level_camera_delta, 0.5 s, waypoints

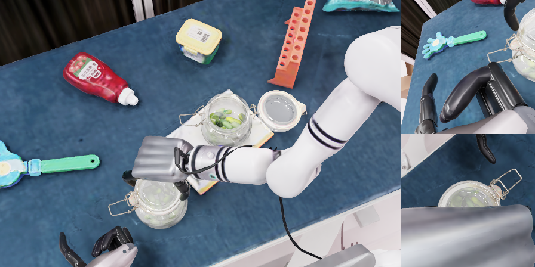R -77 929 324, -10 94 -33, -96 -1 28, 88, tips -18 77 136, -29 150 144, -26 81 86, -41 79 74, -58 83 60. L -193 935 240, -44 58 68, 89 41 22, 103, tips 6 68 145, 15 157 148, 22 81 90, 34 79 73, 52 87 62. Camera 1030, 0 90 43, 100 0 0

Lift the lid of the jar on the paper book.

R508487502488500530489t500500500i500500500 L522461521495512499500
